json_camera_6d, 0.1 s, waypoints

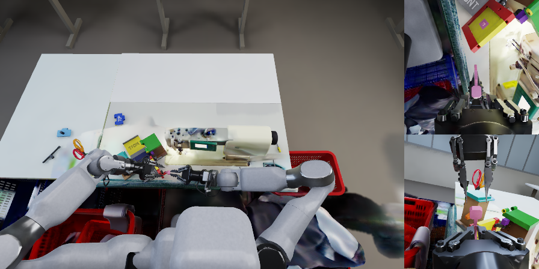R -165 184 1042, -94 -5 32, 12 -97 20, 6. L -175 169 985, 65 22 73, 13 -97 19, 31. Camera 1171, -2 -44 -90
{"right": {"position": [-0.165, 0.184, 1.042], "rotation": [-0.305, -0.224, -0.925, 0.120, -0.973, 0.196], "gripper": 0.006}, "left": {"position": [-0.175, 0.169, 0.985], "rotation": [-0.750, 0.031, 0.661, 0.125, -0.974, 0.188], "gripper": 0.031}}

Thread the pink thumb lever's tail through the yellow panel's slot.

{"right": {"position": [-0.165, 0.184, 1.042], "rotation": [-0.316, -0.216, -0.924, 0.120, -0.975, 0.187], "gripper": 0.000}, "left": {"position": [-0.175, 0.169, 0.984], "rotation": [-0.751, 0.036, 0.660, 0.120, -0.974, 0.190], "gripper": 0.032}}
